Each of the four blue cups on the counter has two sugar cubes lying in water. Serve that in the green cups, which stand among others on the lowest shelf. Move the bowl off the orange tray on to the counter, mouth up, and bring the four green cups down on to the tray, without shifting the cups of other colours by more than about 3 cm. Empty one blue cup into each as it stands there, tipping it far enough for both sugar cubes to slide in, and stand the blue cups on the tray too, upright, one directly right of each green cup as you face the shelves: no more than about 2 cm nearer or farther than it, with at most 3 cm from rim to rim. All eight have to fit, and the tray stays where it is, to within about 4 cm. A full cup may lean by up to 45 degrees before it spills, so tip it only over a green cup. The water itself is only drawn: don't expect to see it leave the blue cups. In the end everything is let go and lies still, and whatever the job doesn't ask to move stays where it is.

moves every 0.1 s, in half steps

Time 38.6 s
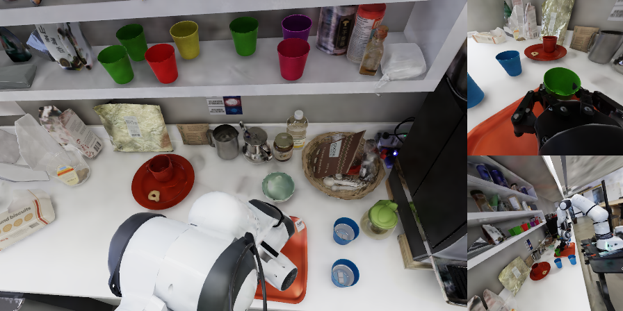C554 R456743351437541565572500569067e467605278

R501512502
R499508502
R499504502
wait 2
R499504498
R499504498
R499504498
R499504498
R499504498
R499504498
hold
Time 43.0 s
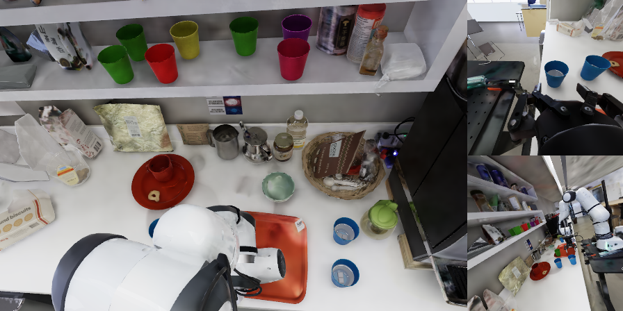C554 R430736303414550503504500600087e459592265

R500506494
R501504498
hold
hold
R503498503
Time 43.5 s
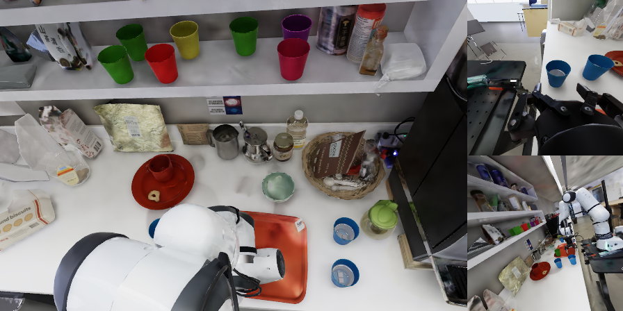C554 R430737302414550502503501600087e460592266

hold
hold
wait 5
R483508501
R466514502
R443526504
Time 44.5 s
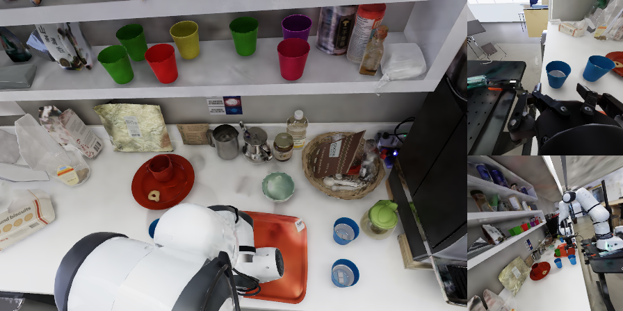C554 R428737303413550501502501600087e459592267

R426536510
R418544509
R415548506
R427542506
R442536506
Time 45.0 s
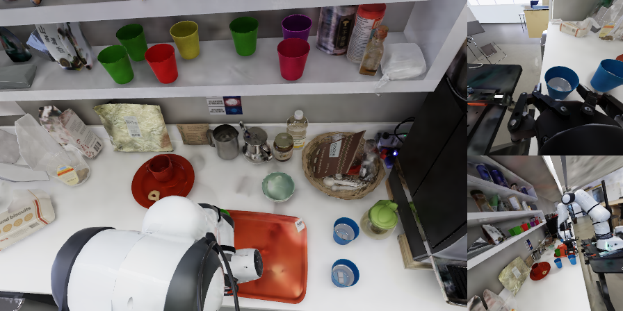C554 R414743303413549501501501600087e456596272

R467526507
R485516510
R495512509503506497500
R499508510503506497500
R498508508501506496500
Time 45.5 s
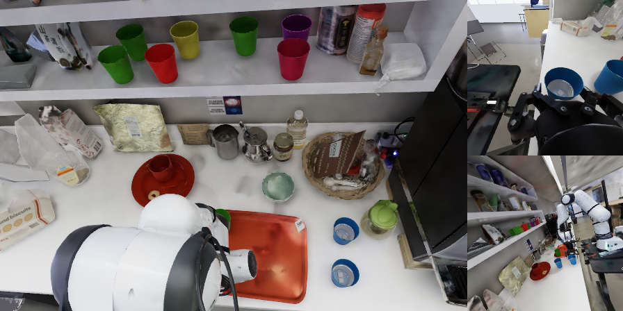C554 R411744304413549501501500600087e455597274

R498506508
R497506503
R496504499
R499502498
R501502496
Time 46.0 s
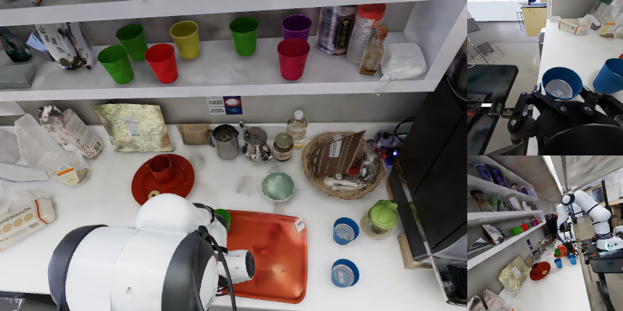C554 R410745305414550503503500600087e454597274

R503500497
R505498497
R504498499
hold
hold
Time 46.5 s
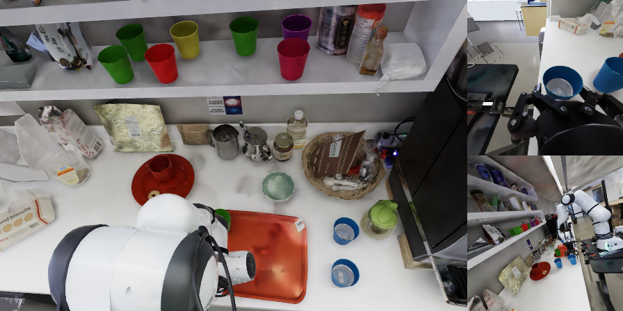C554 R411746304414551503504500600087e454597274

R498496499
R498496499
R498496499501498502460
R498496499501498502460
R500496500499500502460
R500496500499500502460
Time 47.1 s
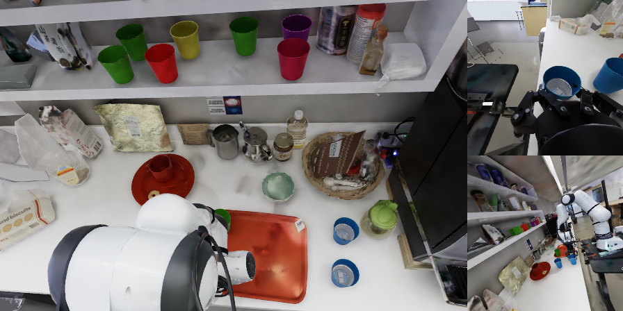C554 R411746304414551503503500600069e454597274

R500498500499500502460
R498498499499500502460
R498476499499500502460
R498454499
R500416500
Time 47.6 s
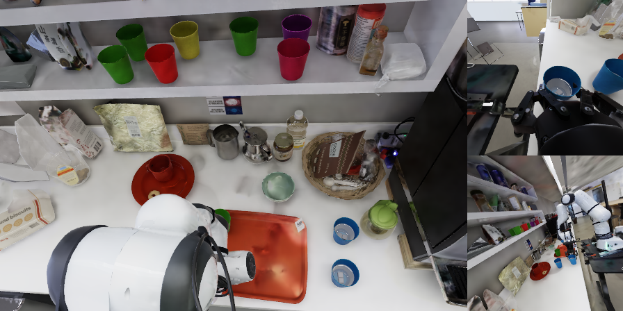C554 R410744305414550503503500600068e453596272

R501380498
R504352499
R504336499
R535352516499510498490
R563376533499518498490
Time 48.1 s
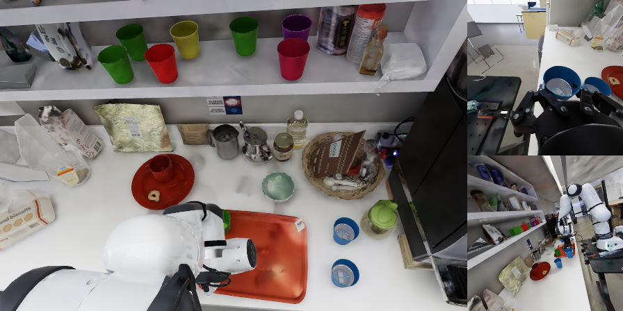C554 R413723308413550505505499600068e452584255

R595420553497526497490
R616456567496532499490
R627482577496534501490
R631496586495534503490
R631502593494534505490
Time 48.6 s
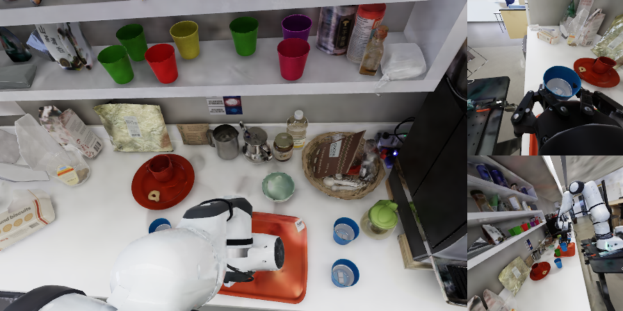C554 R434715321417551523525497597068e456582248

R631508599494534505490
R630512603494534505490
R631514607494536505490
R630512609496536505490
R630512609496536505490
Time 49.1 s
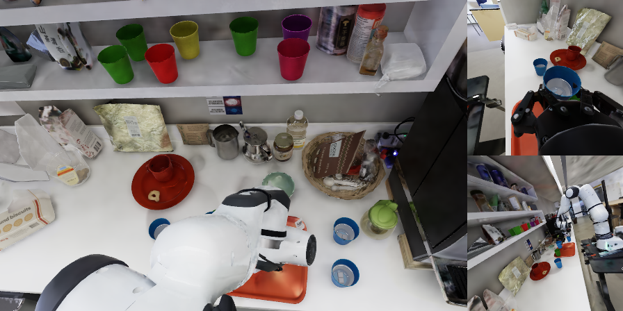C554 R458716337424552540545498589068e462586255

R624512603496534505490
R617512597496532505490
R595510580496526505490
R575510566498520506490
R547508545498514506490
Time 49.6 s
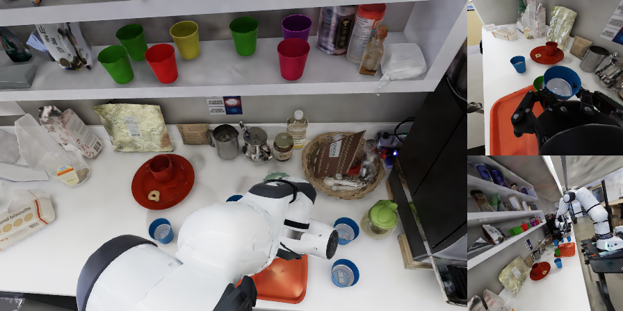C554 R475717350432552551559498581068e466591261

R526506531498508506490
R515502521496506505490
R510500515498504506490
R508498515498504506490
R509498513498504506490
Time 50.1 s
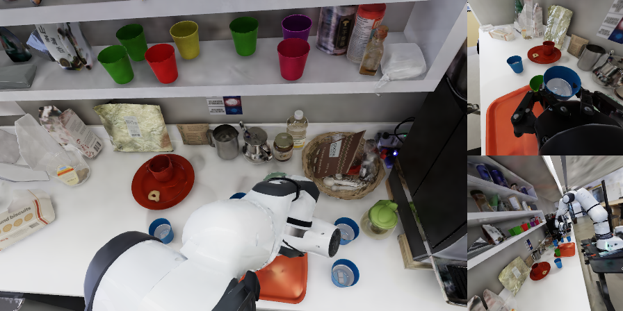C554 R477718352432552552560499580068e467592263

R507500512
R506500508
R501500504
hold
hold
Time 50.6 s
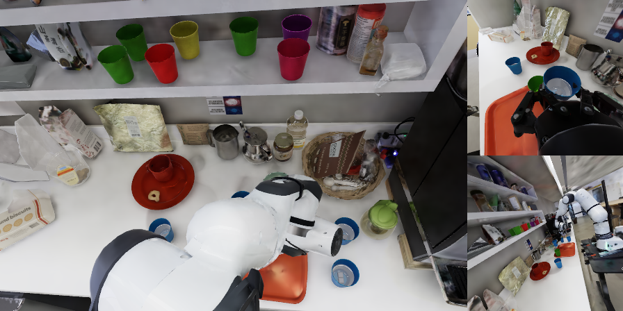C554 R478718353432551553562500579068e468593264

hold
hold
hold
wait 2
R484498512509494492490
R466498523519488487490
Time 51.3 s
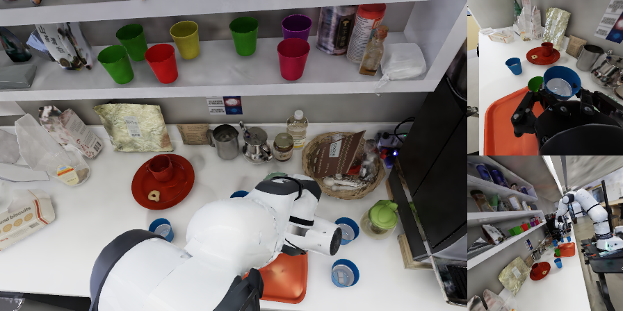C554 R478718354432550553561500579068e468593264

R442500541531480478490
R427504551540474470490
R427508549549466460490
R431510542558460452490
R453514526568454445490
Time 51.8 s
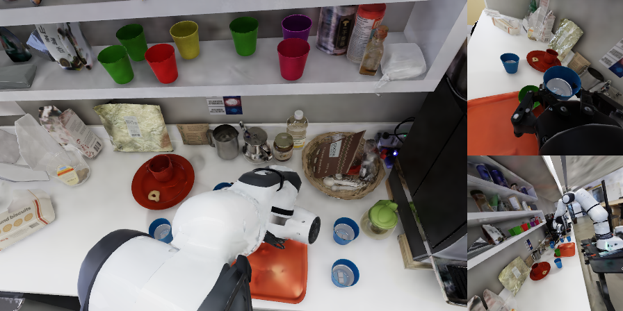C554 R464716363429546554542466584068e465593266

R472518509576452439490
R487524500581450436490
R491528495584450435490
R488534492586450436490
R483538489587450438490
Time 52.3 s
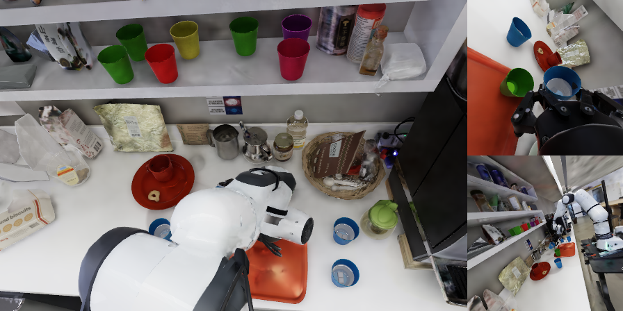C554 R461717364429544555502423564068e465594267

R481534486587450438490
R480528484589450439490
R481516480589450439490
R481510478591450439490
R481500472591452437490
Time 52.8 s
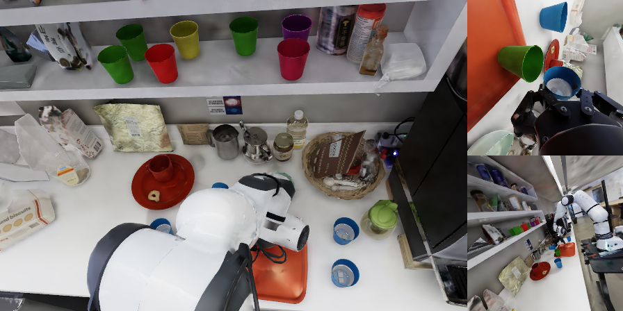C554 R457721362428540556453412503068e466597270

R482494468591454437490
R483492466586458442490
R483490466580462446490
R486488469565470455490
R489486472552476463490
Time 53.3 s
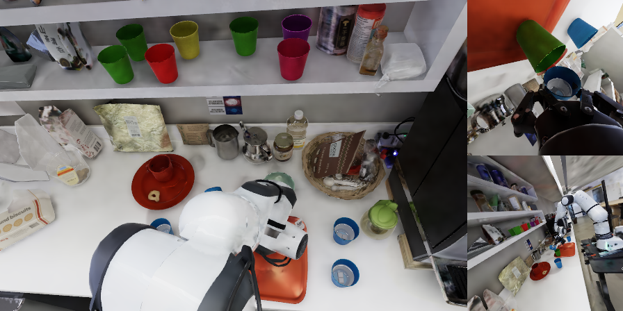C554 R455722359426537557434441453068e466597269

R492486477536484475490
R493486481523490484490
R494486484513496491490
R494488484508498494490
R494488484508498494490
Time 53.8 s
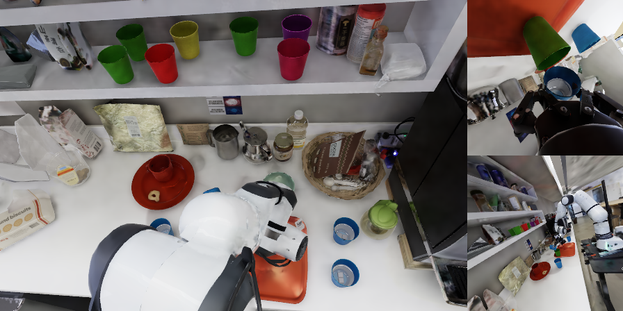C554 R454721358426536557433450445068e466596269

R494490486508498494490
R496490486506498495490
R498492491
R499496496
hold
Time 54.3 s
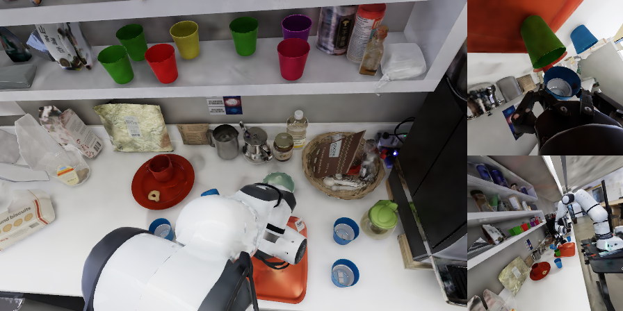C554 R454720356426536557433453443068e466595267

R502504501
R504506501
R504506501
R504506501
R504506501
R502506501
R502506501
R502506501
R505508506487506509490
R505510510474512517490
R509512519449524533490
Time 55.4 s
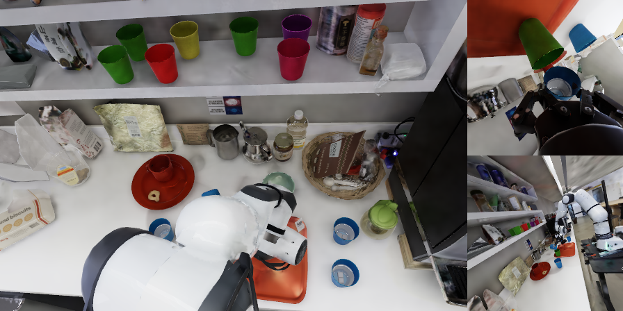C554 R454720356427536558433450446068e466594267

R512512529431532544490
R515514536415542556490
R516516538404546564490
R513516533399550568490
R512514529396550571490
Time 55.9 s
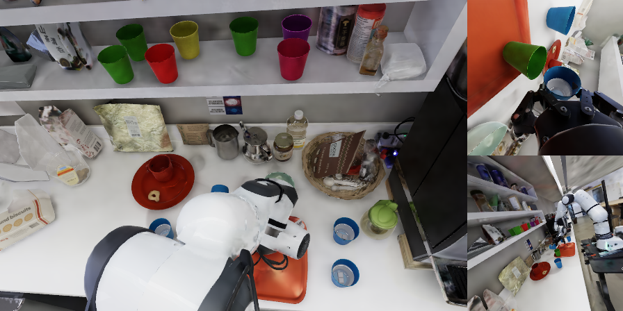C554 R458720360429539559454411504068e466595268

R512502522396552571490
R511492518394552571490
R513486512394554569490
R515482505396556570490
R535484481402564571490
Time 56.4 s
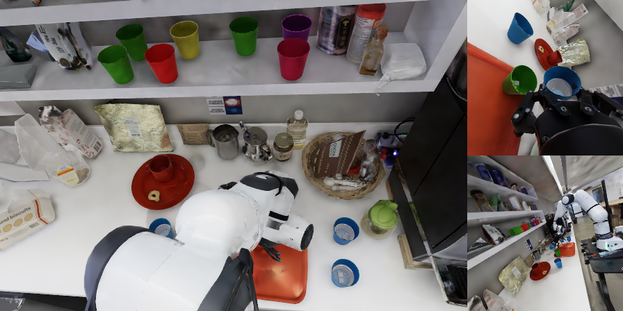C554 R462719363431544558508426566068e466595267

R554488458408572571490
R569494437411578570490
R574494424415584571490
R566508432427576564490
R552522442438568555490
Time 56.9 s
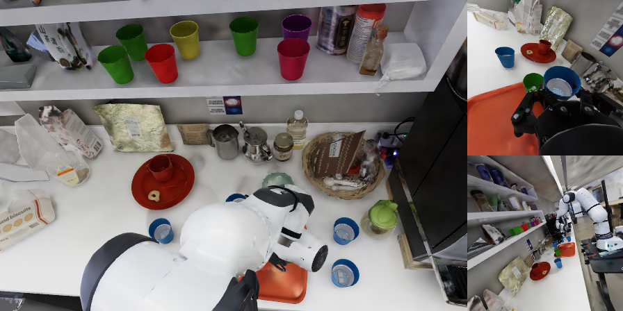C554 R476721353441549564564480574068e467592263

R528552462458546538490
R509576482474528524490
R497594495485514514490
R497610503491508510490
R497602510494504507490
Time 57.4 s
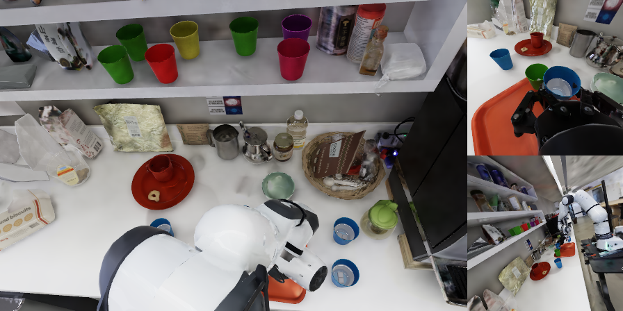C554 R479734347445552566576499564068e470596267

R497588516
R499564518
R499546518
R499524518
R497510518505500504490
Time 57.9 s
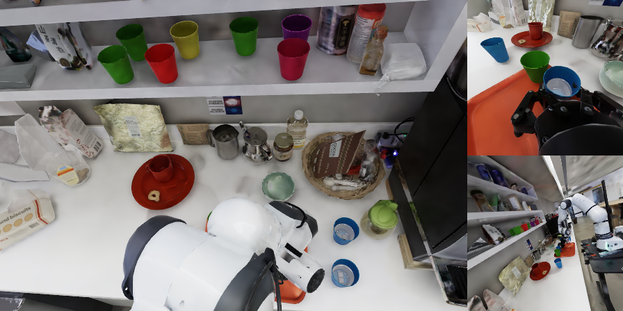C554 R479745348445553565577500564068e473603273

R498506514
R496506513
R495506511
R495506511
R495506509
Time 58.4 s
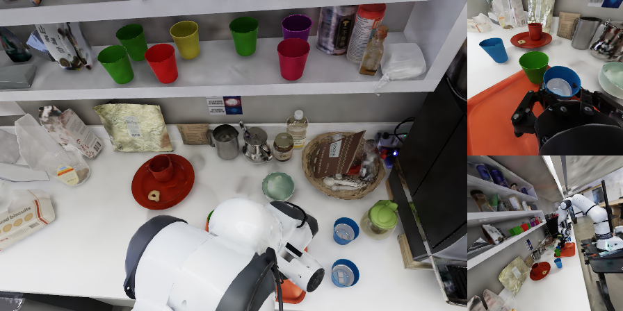C554 R479745349445552566577499564067e473604274

R496506505
R497506503
R498506501
R498506499
R498506499
R498506499
R498506499
R499506498
R499506498
R499506498
R499506498
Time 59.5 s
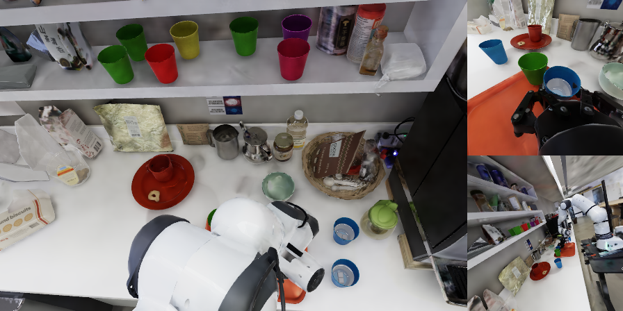C554 R479745350445551566577500564067e474605274

R499506498498500499514
R499506498498500499514
R499506498498500499514
R501504498498500499509
R504494501
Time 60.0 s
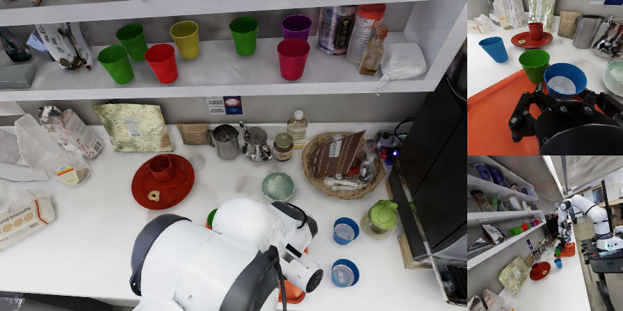C554 R478747349444551565576500565081e474606275

R507488504
R505486504
R504486501
R502488499
R501490496
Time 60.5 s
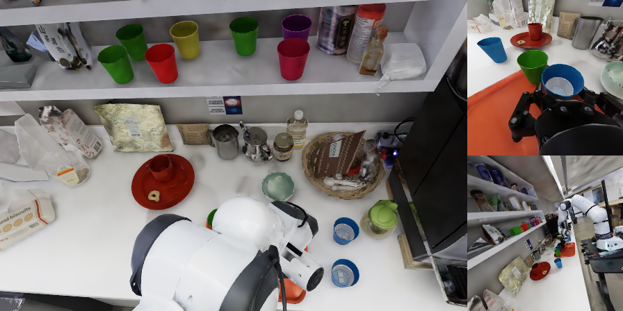C554 R478746350444551566576499565081e474606275

R501492496
R510480480
R521468464
R538440442
R547414424
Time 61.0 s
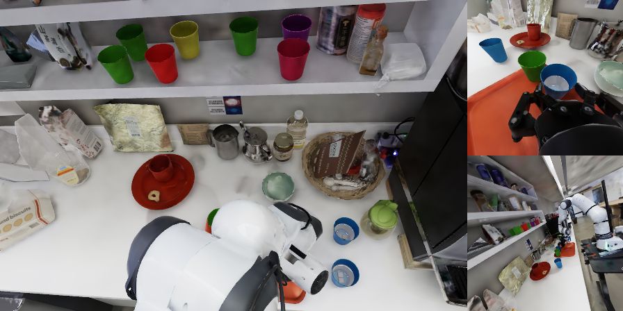C554 R483743347446552566577499564081e473602271

R514378452501502504500
R471350485504506507500
R422338523504506507500
R393340544502506507500
R381348557501508504500
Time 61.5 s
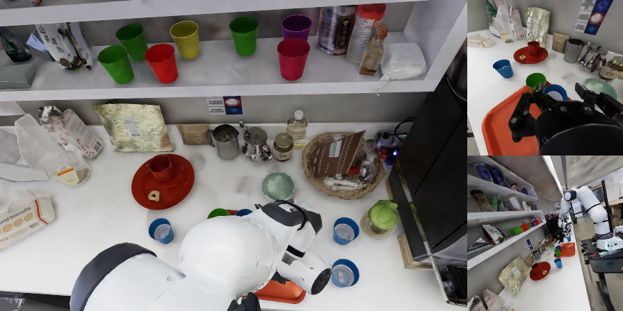C554 R479718349448549570580499560081e466588256

R379352563501512502500
R386358560501512502500
R391358560501514502500
R397360559503514505500
R398360562503514505500
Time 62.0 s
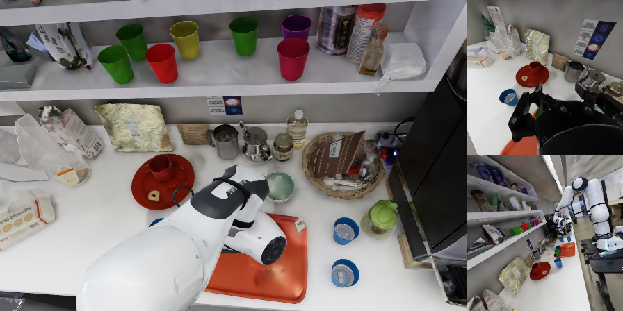C554 R458691362454547575585499553081e452579239

R400362564503514505500
R400360571503514503500
R400360577503512503500
R399360581503512505500
R400364583503512505505
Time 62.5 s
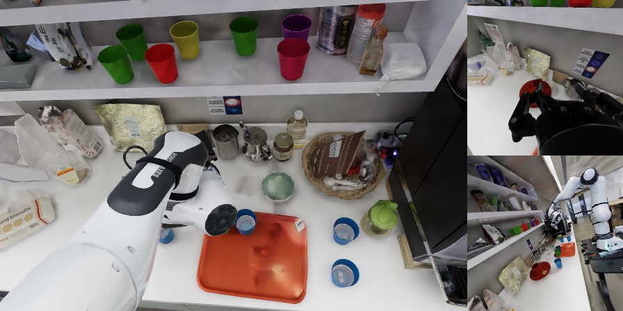C554 R440664374460546580589498546082e445576229

R399366587503514505505
R399368589503514505500
R398368591503512505500
R399370595503512505500
R400376600501512502500
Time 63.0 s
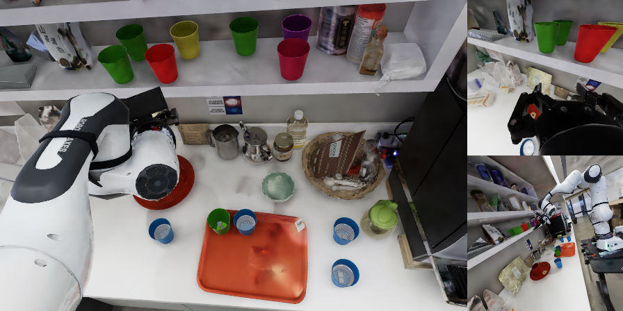C554 R422636386467542584593499537086e442576228

R406392601501510502500
R409406598501510504500
R427434587499508504500
R445456573499506504500
R465484556
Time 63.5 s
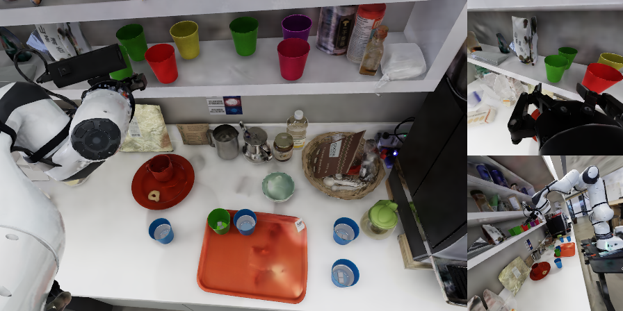C554 R409618396471540587595499532086e439577234

R479502542
R487512531
R488514528
R488514526
R489514522
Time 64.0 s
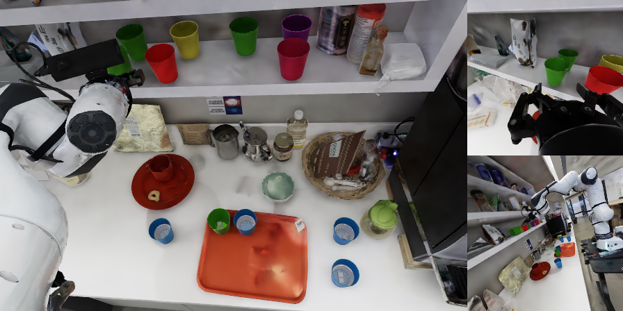C554 R408617399472540587595500531086e439578237

R491510516
R495504509
R497498503
R499496498
R499496496
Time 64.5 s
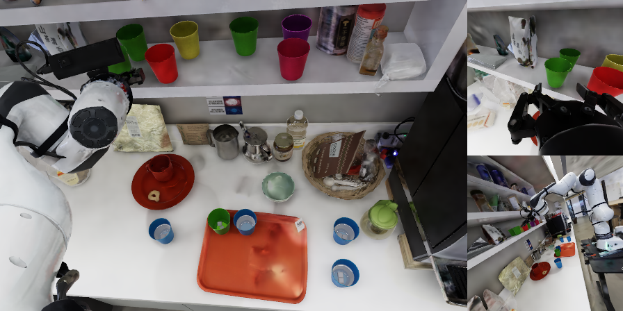C554 R407619402471541587595500532086e439579240

R500498494
R502500494
R502500494
R502500494
R502500494
R502500494
R502500494
R497504518
R490510541
R481518572
R475524601
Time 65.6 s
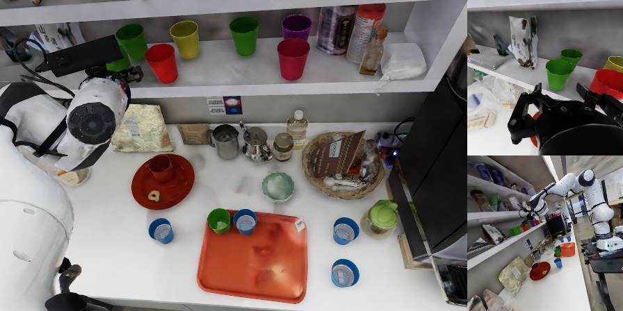C554 R405619404471541586595499532086e438579243

R474526609
R477526606
R486518581
R492508556
R496500536
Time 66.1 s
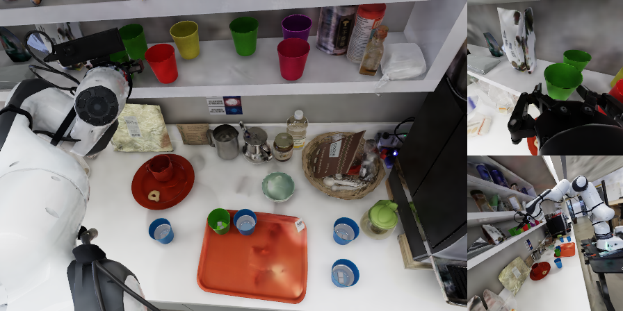C554 R402623416471542586595500532086e437584254

R500496523
R499498518
R501500517
R500504515
R500506513
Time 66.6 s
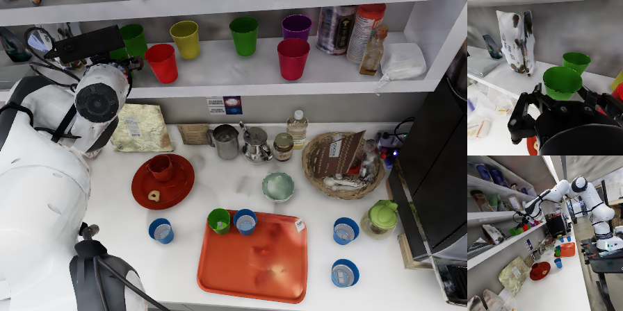C554 R402622418471541586595500532086e436585256

R500504508
hold
hold
R501498496
R501498496
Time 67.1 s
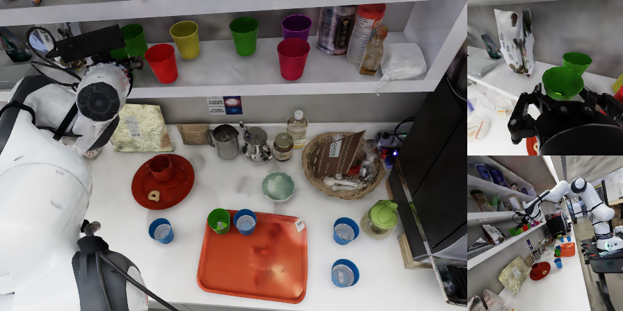C554 R402622420471541587595500532086e436586257

R501500496
R501500496
R501500496
R501500496
R501500496
R501500496
R501500496500500500460
R499500496500500500460
R499500496500500500460
R499500496498500499460
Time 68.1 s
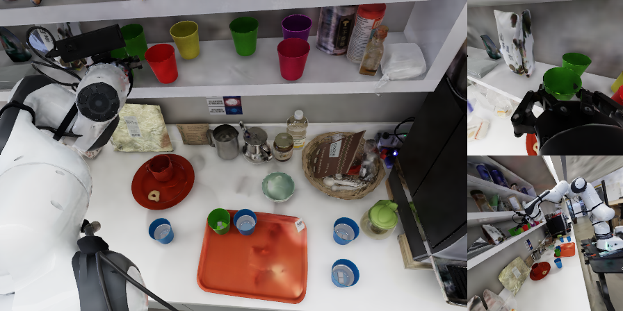C554 R402622420471541587595500531068e436586257

R499502496498500499460
R499502496498500499460
R501502496498500499460
R501502496
R501502496
